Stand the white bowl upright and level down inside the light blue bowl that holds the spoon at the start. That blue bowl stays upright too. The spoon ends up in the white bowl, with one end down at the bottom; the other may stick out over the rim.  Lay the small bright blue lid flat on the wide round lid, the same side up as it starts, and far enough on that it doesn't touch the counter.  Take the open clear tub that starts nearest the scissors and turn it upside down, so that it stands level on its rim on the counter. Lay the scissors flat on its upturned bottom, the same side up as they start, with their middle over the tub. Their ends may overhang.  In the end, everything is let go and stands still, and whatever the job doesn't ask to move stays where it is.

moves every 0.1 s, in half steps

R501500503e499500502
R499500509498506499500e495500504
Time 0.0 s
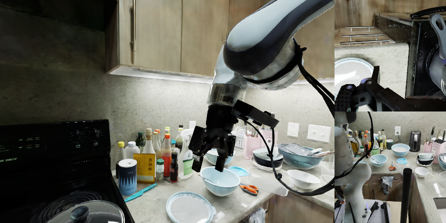C505 R532552340478596485421473445088e628445273

R498502518498514496500e491500511
R499504532497524493500e484500518
R497504550495534492500e476500528
R498504569496542491500e468500537
R496506582496548488500e461500544
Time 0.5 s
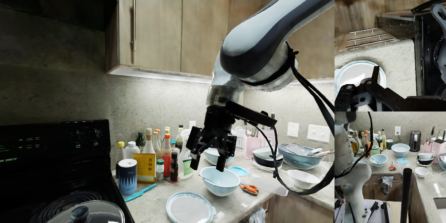C505 R533553343479597485413474457088e626445274

R497510592496556488500e456502553
R498514599495562485500e452504560
R500518608495566485500e450506566
R503522614493570484500e448510569
R505524618493574484500e448512574
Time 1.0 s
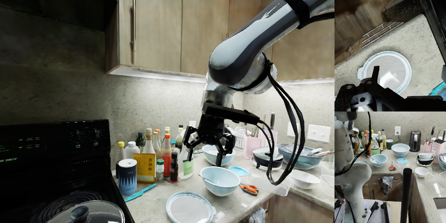C505 R534556360483598489402482498088e619445284

R509528623496576483500e448516576
R513530625496578483500e452520578
R515532624496578483500e454522579
R520534625498580485500e456526579
R524536622499578486500e459528578
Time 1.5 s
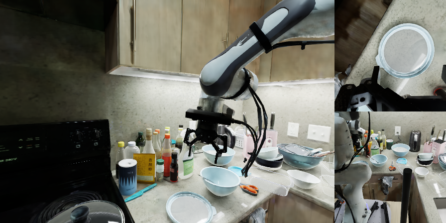C505 R539562380488599493411493545088e612448296

R527538620499576486500e462530577
R529538614501574487500e466532575
R529538609501570487500e468534572
R531536603503566488500e471534567
R530534596503562488500e476532563
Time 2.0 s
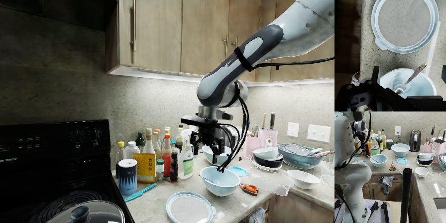C505 R545569397494600496439499579088e607453307

R528530588504556490500e480532556
R526526577504548490500e484528549
R521522565504540493500e487524541
R517516553503532495500e489520533
R510510541503522495500e493516524
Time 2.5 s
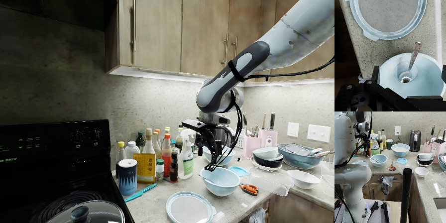C505 R550574406498600498460501592088e604457314

R507502530504514498500e495510516
R503498523504508498500
R503496518503506499500
R502496515
R502498515
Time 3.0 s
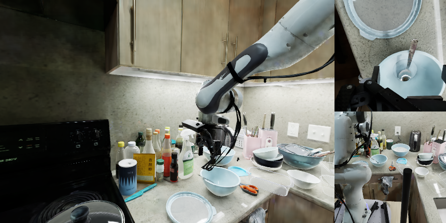C505 R550574409499600499465500594088e604457315

R503498514
R503500511
R501502506
hold
hold
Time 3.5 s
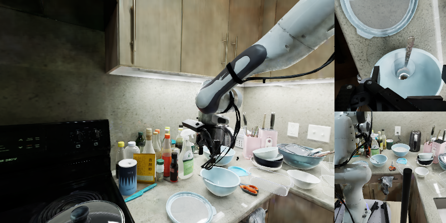C505 R551574410499600500466500594088e604458316

hold
hold
hold
R485524502500500500460
R471552506500502500460
R461570506500504500460
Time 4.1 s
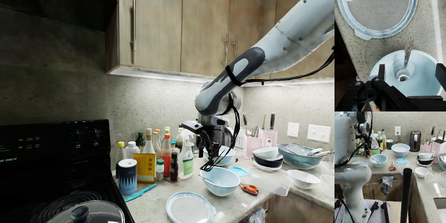C505 R550576411499600500467500594075e603459317

R460566504500502500465
R467562503498502499476
R476552504500500500486
R482544503
R485538502
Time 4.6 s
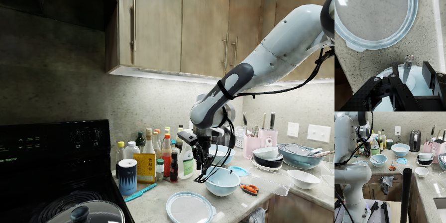C505 R546588411499600500468500595040e599464323

R487530499
R487524499
R487520499
R488520497
R489520498
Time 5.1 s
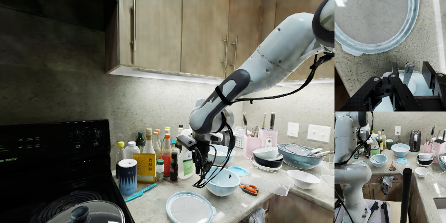C505 R545594412499600500468500595040e597467325

R489520498
R489514498
R490508496
R490504496
R490500496
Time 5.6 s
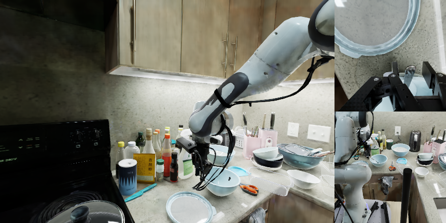C505 R545596412499600500468500595040e596468326

R490500496
R490500496
R493500496
R495500497
hold
hold
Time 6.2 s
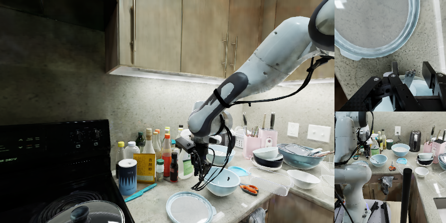C505 R543596412499600500467500595040e596468326

hold
hold
R502500501500502500460
R502500501500502500460
R502500501500500500463
R502500501500500500474
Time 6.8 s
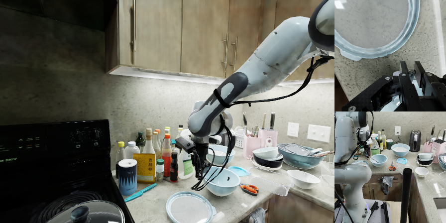C505 R543596412499600500468500595014e596468326

R502500501500500500484
R502500501500500500489
R502500501500500500489
R502500501500500500489
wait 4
R502454501
R502408501
R507366493
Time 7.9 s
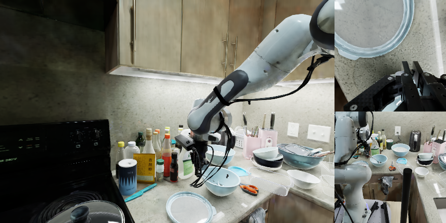C505 R542591413498600501468498595011e597466324

R514338481
R531334453
R545342431
R542394435
R536442442495500497490
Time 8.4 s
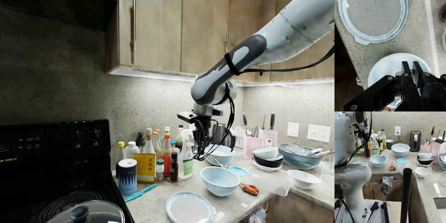C505 R544565410498600502468497595011e603457314

R527480456495500497490
R521500466495500497490
R518502471495500497490
R515498476
R513492480
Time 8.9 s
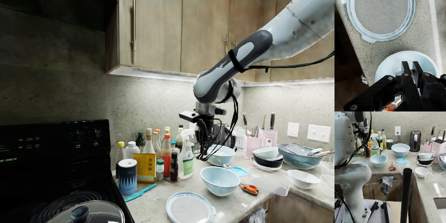C505 R546565407499600501468499595011e605455312

R509490485
R506490490
R503494495
hold
hold
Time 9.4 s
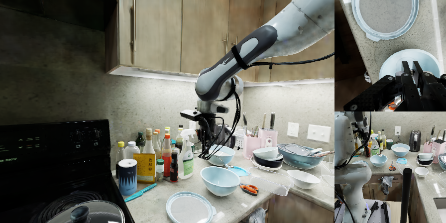C505 R548563405499600500468500595011e606454310

R498504503
R498504503
R498502503
R498502503
R498502503
R498502503
R498502503
R498502503
R498502503
R498502503
R498502503
R498502503
R498500503
R497500505
R497498505
R498500503
hold
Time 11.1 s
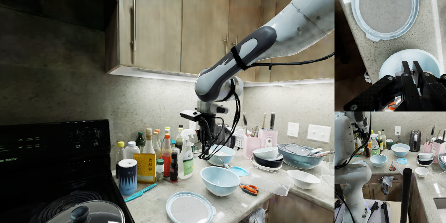C505 R548563405499600500468500595011e606454310

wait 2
R514500511e502500504
R557500537e513502513
R624504574e528504524
R700506606e546506535
R768508622e564508541
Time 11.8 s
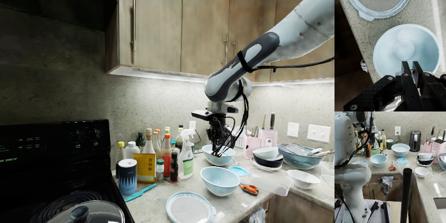C505 R567564416500600500470500595011e610455313

R704508588e550506533
R728508576e558508531
R750508559e566508526
R798508546501496503490e580508526
R724506529e562506517
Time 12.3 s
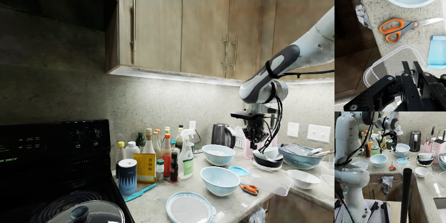C505 R614565429500600499471501596011e622456318

R722506512e563506513
R699506497501494503490e559506508
R685506489501494503490e555506506
R644504487501494503490e544504501
R575502492502494504490e525502501
